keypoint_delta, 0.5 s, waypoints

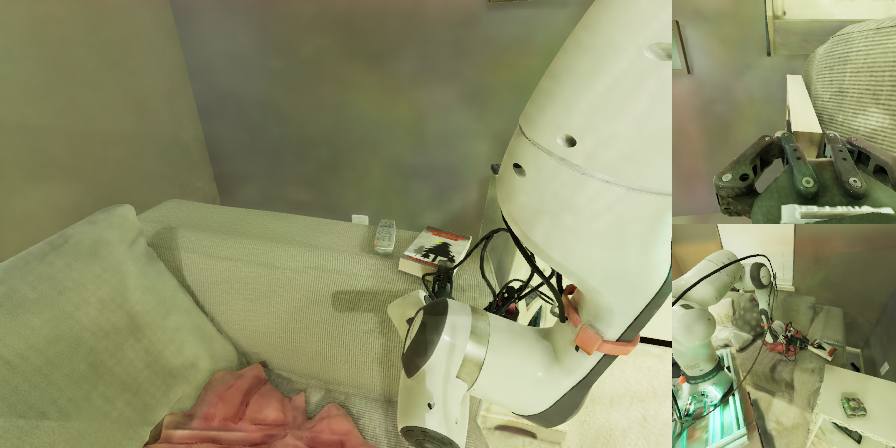R 196 430 514, 32 6 94, -5 100 -5, 31. Camera 391, -2 51 86, 100 5 0

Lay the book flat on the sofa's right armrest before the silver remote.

R498504498504537497507475499
